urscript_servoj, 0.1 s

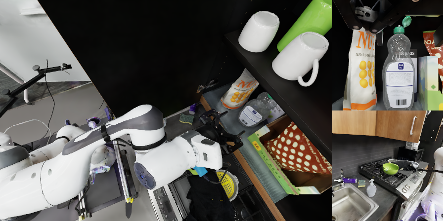R joints 39 -42 -53 -126 12 164 -48, 578 -229 857, 94 18 -30, 18 -98 -1, 77. Camera 293 -342 1357, 17 42 -89, 93 -37 0
servoj([0.6881, -0.7281, -0.9240, -2.2001, 0.2121, 2.8668, -0.8321])
rq_move(34)

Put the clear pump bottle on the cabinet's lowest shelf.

servoj([0.6379, -0.8961, -0.9069, -2.3207, 0.1786, 2.8149, -0.9110])
rq_move(33)
